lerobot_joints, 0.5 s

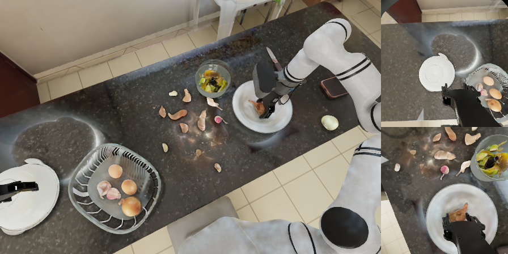R joints 46 51 -104 -70 -88 -104 130, 349 -364 25, 2 6 -100, 92 -40 0, 61. L joints -76 -41 127 42 83 111 -178, 376 403 143, 8 4 -100, -3 -100 -4, 61. Camera 180 11 645, 32 -15 -93, -43 -90 0
{"right_j1.pos": 46.0, "right_j2.pos": 50.9, "right_j3.pos": -104.4, "right_j4.pos": -69.6, "right_j5.pos": -88.2, "right_j6.pos": -103.6, "right_j7.pos": 129.8, "right_grip.pos": 99, "left_j1.pos": -76.2, "left_j2.pos": -41.2, "left_j3.pos": 127.1, "left_j4.pos": 42.3, "left_j5.pos": 83.0, "left_j6.pos": 111.5, "left_j7.pos": -178.2, "left_grip.pos": 98}

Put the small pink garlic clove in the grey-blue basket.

{"right_j1.pos": 55.0, "right_j2.pos": 49.6, "right_j3.pos": -105.0, "right_j4.pos": -68.0, "right_j5.pos": -86.7, "right_j6.pos": -109.6, "right_j7.pos": 140.9, "right_grip.pos": 99, "left_j1.pos": -76.2, "left_j2.pos": -41.2, "left_j3.pos": 127.1, "left_j4.pos": 42.3, "left_j5.pos": 83.0, "left_j6.pos": 111.5, "left_j7.pos": -178.2, "left_grip.pos": 100}
